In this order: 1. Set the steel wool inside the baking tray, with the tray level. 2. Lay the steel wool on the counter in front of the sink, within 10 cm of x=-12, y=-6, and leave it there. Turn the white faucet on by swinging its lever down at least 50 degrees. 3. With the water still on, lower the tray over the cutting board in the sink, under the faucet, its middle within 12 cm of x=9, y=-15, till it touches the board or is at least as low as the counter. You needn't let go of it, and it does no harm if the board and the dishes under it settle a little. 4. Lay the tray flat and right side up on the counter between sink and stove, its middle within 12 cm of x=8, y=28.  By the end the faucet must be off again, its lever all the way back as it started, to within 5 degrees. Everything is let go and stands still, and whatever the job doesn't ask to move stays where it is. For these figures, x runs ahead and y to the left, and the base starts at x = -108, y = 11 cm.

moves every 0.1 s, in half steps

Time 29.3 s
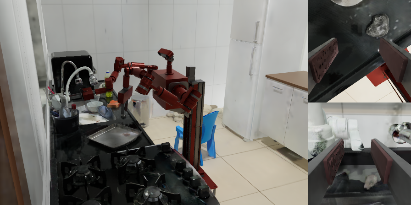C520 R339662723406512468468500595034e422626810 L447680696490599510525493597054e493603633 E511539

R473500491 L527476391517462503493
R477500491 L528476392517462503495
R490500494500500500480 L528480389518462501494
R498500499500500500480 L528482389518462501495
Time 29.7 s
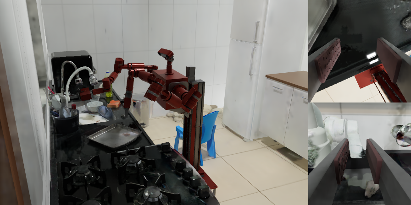C520 R335662722406512468468500595021e422628808 L453676672485597519497480598047e508604607 E511539

R500500500500500500492 L529488390518462501495
R500500500500500500495 L527490391518460501500
R497510498500500500495 L528496389516460500500
R495520497500500500495 L529502390515462502500
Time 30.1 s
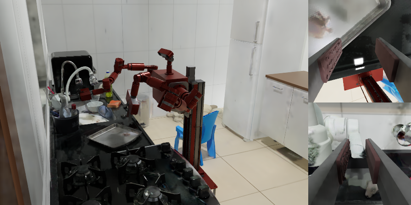C520 R335663722406512468468500595020e422629807 L459675649478594526470468590044e528612588 E511539

R489530496500500500505 L529506390517462503500
R485536494 L527510389518460501500
R477538491 L529514390518460501500
R472538488 L529516390518462501500
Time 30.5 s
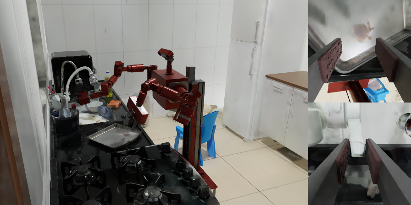C520 R331670720406511468468499595020e422635804 L465677626468590530447457573044e548625578 E511539

R470532487 L528518392516462500500e582574478
R469526486e507540481 L528518392515462502500e574568488
R474518489e505534484 L524516415513470501500
R479514492 L518510434511476502500
